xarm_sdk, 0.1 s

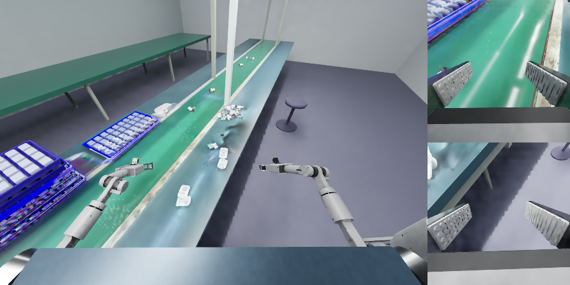R 603 -333 57, 62 17 -76, 14 -98 -10, 81. L 608 432 83, 75 -2 -66, 0 -100 3, 81. Base. Camera 56 0 815, 71 0 -70, 0 -100 -1
right.set_servo_cartesian([602.7, -332.6, 57.0, -172.5, -39.7, 3.3])
right.set_gripper_position(850)
left.set_servo_cartesian([607.9, 431.5, 82.6, 177.5, -48.7, 1.8])
left.set_gripper_position(850)
base.move(0.0, 0.0, 0.0)

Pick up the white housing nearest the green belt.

right.set_servo_cartesian([589.7, -226.2, 59.9, -167.4, -32.9, 11.3])
left.set_servo_cartesian([607.7, 431.6, 82.6, 177.4, -48.7, 1.9])
